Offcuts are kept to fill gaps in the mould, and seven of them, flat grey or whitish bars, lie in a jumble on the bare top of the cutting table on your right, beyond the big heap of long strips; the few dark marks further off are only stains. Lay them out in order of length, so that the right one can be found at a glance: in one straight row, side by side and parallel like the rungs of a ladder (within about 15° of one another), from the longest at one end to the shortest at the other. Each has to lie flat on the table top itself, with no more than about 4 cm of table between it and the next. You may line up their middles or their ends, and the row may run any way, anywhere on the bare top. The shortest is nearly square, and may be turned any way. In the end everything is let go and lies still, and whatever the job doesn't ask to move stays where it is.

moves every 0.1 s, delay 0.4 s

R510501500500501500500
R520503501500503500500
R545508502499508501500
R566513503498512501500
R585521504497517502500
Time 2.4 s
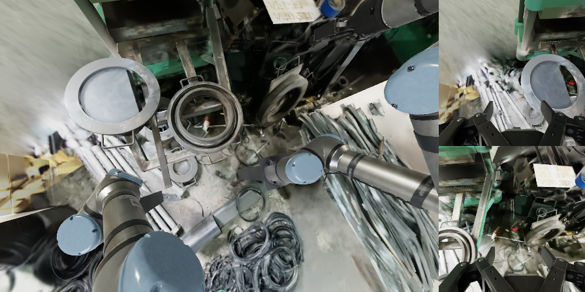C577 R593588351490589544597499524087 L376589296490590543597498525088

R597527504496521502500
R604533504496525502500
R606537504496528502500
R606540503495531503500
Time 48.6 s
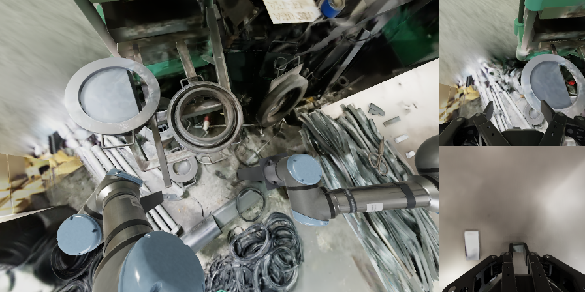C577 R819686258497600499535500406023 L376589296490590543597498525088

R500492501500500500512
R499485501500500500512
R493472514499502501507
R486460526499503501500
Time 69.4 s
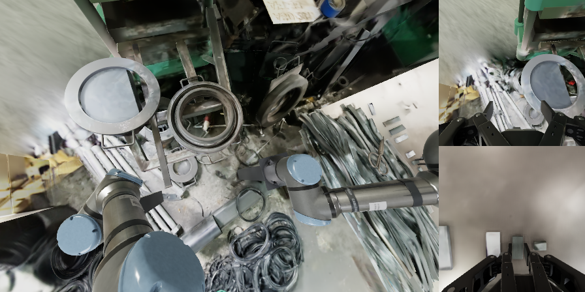C577 R815686268501600500535500406032 L376589296490590543597498525088

R454472567499471500500
R450479574499465500500
R449485575499461500500
R448489575499458500500
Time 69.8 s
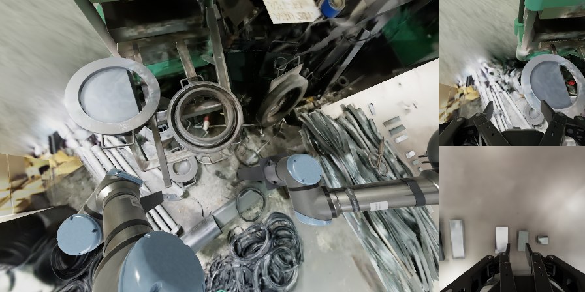C577 R810677276501600500543500410032 L376589296490590543597498525088

R449492574500456500500
R449494574500454500500
R449496573500454500500
R449497574500453500500
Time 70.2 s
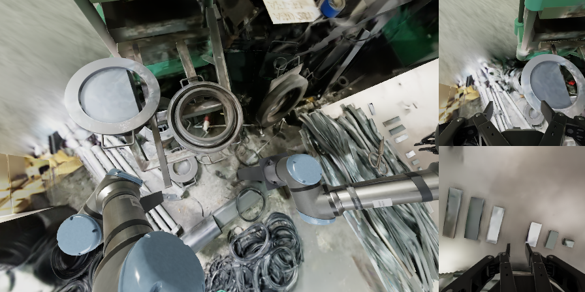C577 R799674292501600500566500425032 L376589296490590543597498525088

R449497574500454500500
R448498575500454500500
R447498576500456500500
R447499577500458500500
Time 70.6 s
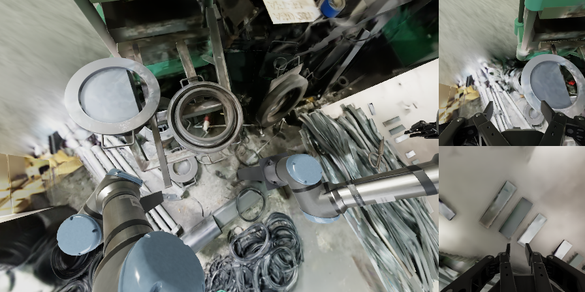C577 R787673310500600500589500454032 L376589296490590543597498525088

R449499574500463500500
R452499570500468500500
R460499557500476500500
R468498546500482500500
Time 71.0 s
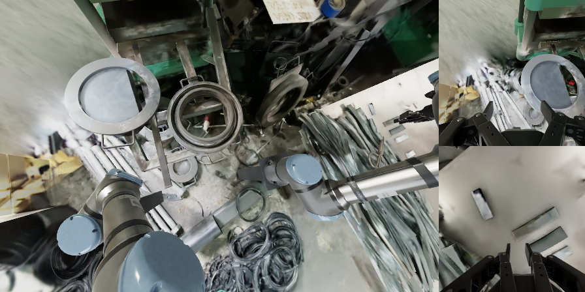C577 R773674330500600500600500494032 L376589296490590543597498525088

R479498530500489500500
R487497519500493500500
R493497510500496500500
R497497505
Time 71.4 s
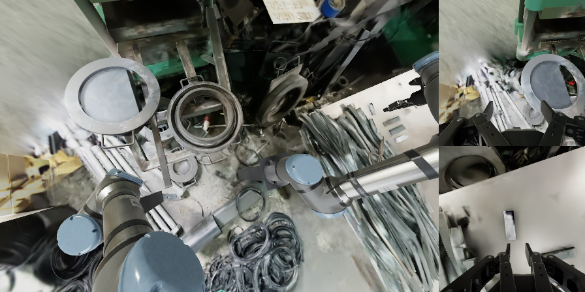C577 R764674344499600500599501515032 L376589296490590543597498525088

R499497502
R499497501
R500497501
R500497501
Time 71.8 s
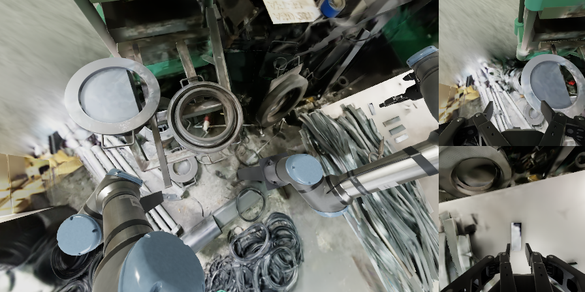C577 R761674348499600500598501520032 L376589296490590543597498525088

R501498500
hold
hold
hold
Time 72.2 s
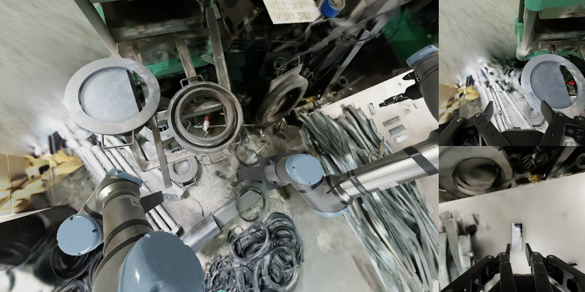C577 R760674348499600500598501521032 L376589296490590543597498525088

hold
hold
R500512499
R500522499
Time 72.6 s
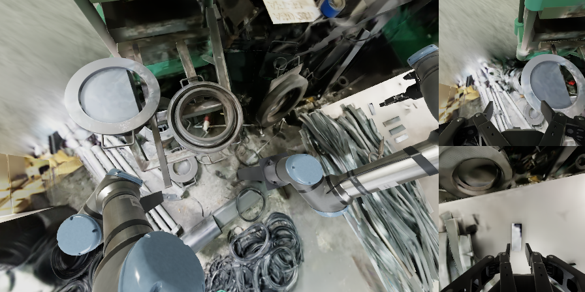C577 R761674349500600500598500521032 L376589296490590543597498525088

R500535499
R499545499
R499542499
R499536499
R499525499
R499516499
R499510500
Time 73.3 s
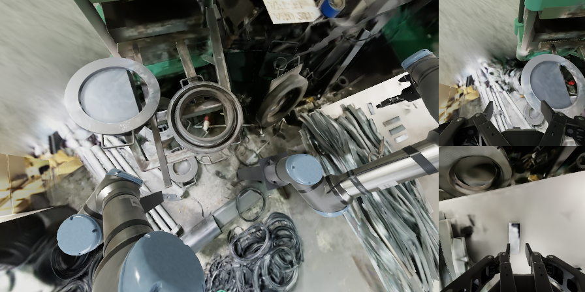C577 R761681349500600500598500521032 L376589296490590543597498525088

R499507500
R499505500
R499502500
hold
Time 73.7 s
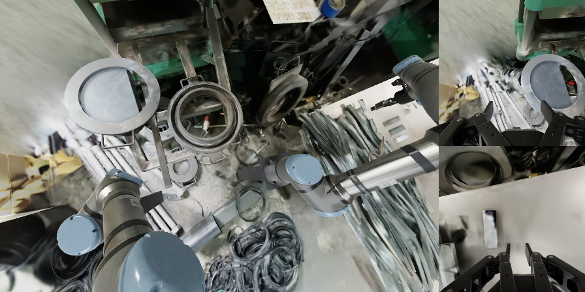C577 R761686348500600500598500521032 L376589296490590543597498525088

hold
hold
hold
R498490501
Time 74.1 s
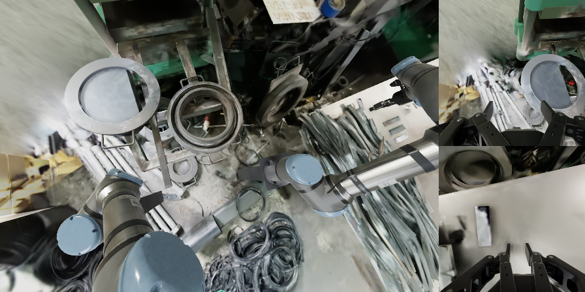C577 R761687348499600500598501521032 L376589296490590543597498525088

R497482501
R484467507
R472454512
R459456517500498499500
R449463520500497499500
R452475518500497499500
R459485515500497500500
